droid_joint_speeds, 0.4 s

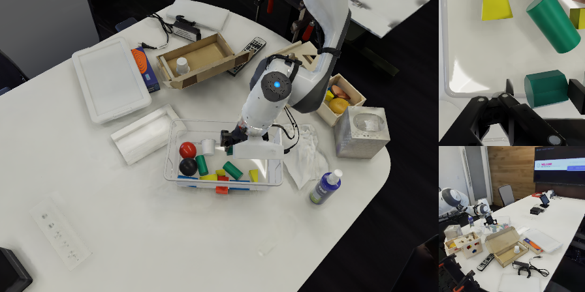R joints 38 88 -27 -46 19 130 151, 713 293 41, 12 -15 -98, 77 -61 19, 64. Camera 1058 588 941, -31 -34 -89, -74 67 0

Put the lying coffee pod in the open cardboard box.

[-0.26, -0.10, 0.06, 0.04, 0.08, 0.05, -0.20, 0.27]
